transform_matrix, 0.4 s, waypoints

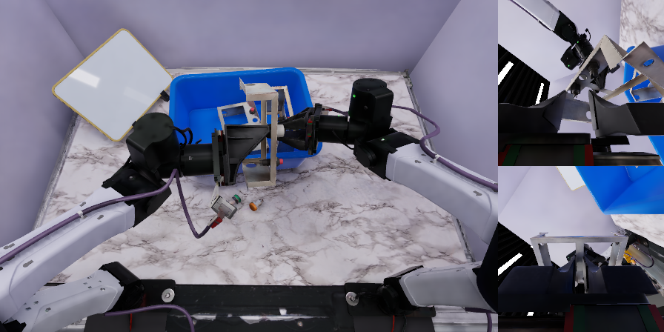R 304 -21 252, 22 95 -22, -60 -4 -80, 15. L 257 12 295, 12 -99 -5, 37 9 -92, 49. Camera -24 32 715, 47 0 -89, 1 -100 1
right matrix: 0.767 -0.603 0.217 0.304 -0.303 -0.042 0.952 -0.021 -0.565 -0.796 -0.215 0.252; gripper: 0.015
left matrix: -0.920 0.373 0.118 0.257 -0.089 0.094 -0.992 0.012 -0.381 -0.923 -0.053 0.295; gripper: 0.049

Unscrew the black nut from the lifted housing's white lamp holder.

right gripper: 0.000
left matrix: -0.918 0.378 0.122 0.257 -0.094 0.093 -0.991 0.011 -0.386 -0.921 -0.050 0.297; gripper: 0.050
